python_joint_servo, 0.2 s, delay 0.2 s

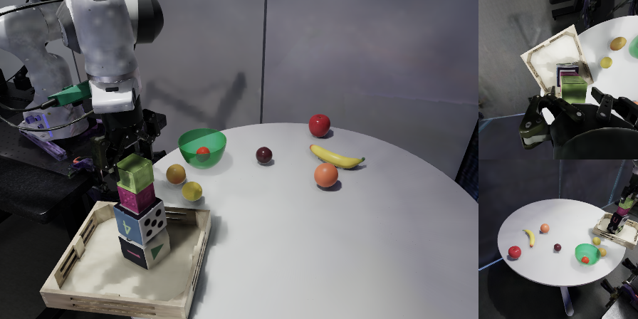R joints -13 13 -18 -118 6 130 -23, 505 -292 256, 0 1 -100, 18 98 1, 88. Camera 954 -795 721, -32 76 -57, 92 39 0
arm.servo_j([-0.225, 0.227, -0.318, -2.051, 0.109, 2.264, -0.396])
arm.gripper.move(0.088)

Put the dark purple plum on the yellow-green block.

arm.servo_j([-0.160, 0.107, -0.304, -2.030, 0.047, 2.138, -0.280])
